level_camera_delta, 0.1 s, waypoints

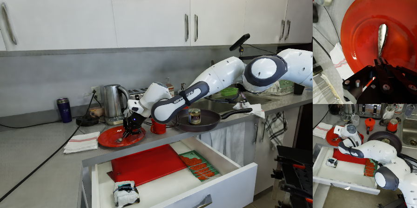R -192 363 743, -62 78 8, 72 61 -33, 5. Camera 568, -2 26 97, 100 7 0

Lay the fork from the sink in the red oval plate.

R493498511503501501495
